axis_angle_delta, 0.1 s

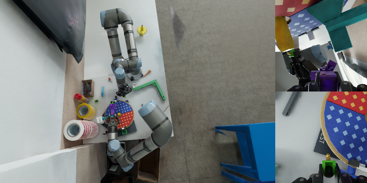R 199 -98 139, 11 30 -95, 97 19 18, 22. L 346 20 208, -33 -93 -18, 87 -38 32, 27. Camera 219 244 1429, -11 -24 -96, -91 42 0

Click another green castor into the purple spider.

right position: 1.7 -0.3 1.9; rotation: 0.60 -0.31 -0.73 6.5; gripper: 0.0
left position: 0.0 0.0 0.0; gripper: 0.0
